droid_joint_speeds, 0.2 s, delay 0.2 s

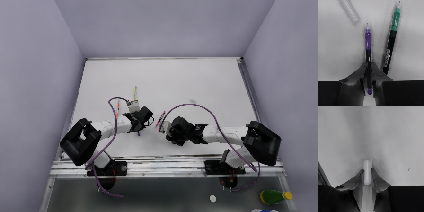R joints 59 81 34 -9 -7 -12, 141 -41 18, 17 54 -83, 96 -29 0, 13. L joints -44 83 39 -26 -30 -54, 235 165 18, 55 16 -82, 27 -96 -1, 9. Camera -167 45 951, 49 -1 -87, -1 -100 0

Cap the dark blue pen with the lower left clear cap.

[-0.22, 0.05, 0.55, -0.43, -0.29, -0.72, 1.00, 0.18, -0.36, 0.19, -0.13, 0.46, 0.63, 1.00]
